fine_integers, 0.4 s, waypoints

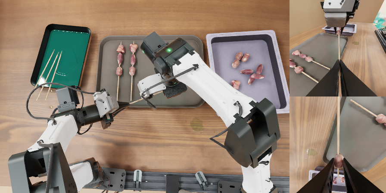R 308 31 116, 4 -3 -100, 88 47 2, 21. L 236 171 103, 43 -84 -33, -89 -46 0, 3. Camera 32 53 880, 29 7 -95, 11 -99 -4
30836,3132,11551,15988,26485,-90,2149,23592,17112,10301,18449,-11252,13097,271

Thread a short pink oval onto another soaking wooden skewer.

28351,7490,11441,16242,26995,310,1109,23584,17096,10328,18430,-11243,13103,0
